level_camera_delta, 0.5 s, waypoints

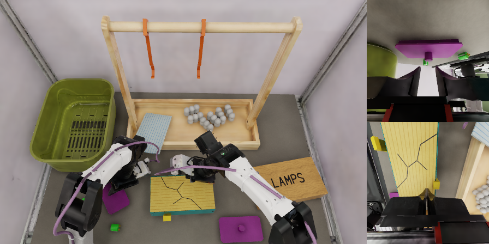R 61 914 295, -48 88 -1, -3 0 100, 0. L -273 983 284, -36 91 -20, 50 0 -87, 43. Camera 1050, 1 86 50, 100 -1 0

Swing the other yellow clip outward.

R492518502500497499500 L500502498500499500501
